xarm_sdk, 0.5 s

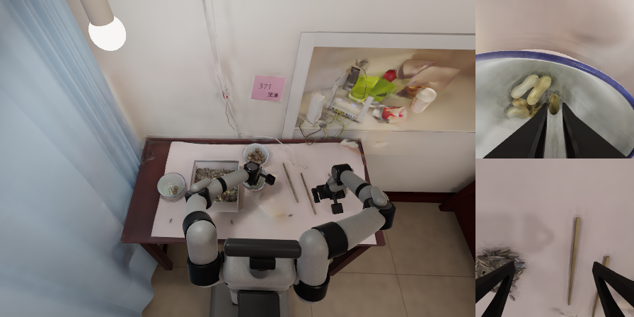R 390 -332 84, 0 -1 -100, -21 98 -1, 89. L 499 10 31, 2 6 -100, -95 31 0, 17. Camera -195 47 1300, 55 2 -83, 3 -100 -1
right.set_servo_cartesian([389.6, -331.7, 83.8, -179.5, 0.1, -168.0])
right.set_gripper_position(843)
left.set_servo_cartesian([498.8, 10.4, 31.4, -179.9, 3.7, -108.1])
left.set_gripper_position(162)

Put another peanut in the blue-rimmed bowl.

right.set_servo_cartesian([389.7, -331.7, 83.9, -179.5, 0.1, -168.0])
left.set_servo_cartesian([498.0, 8.7, 22.5, -179.9, 3.2, -108.1])
left.set_gripper_position(100)
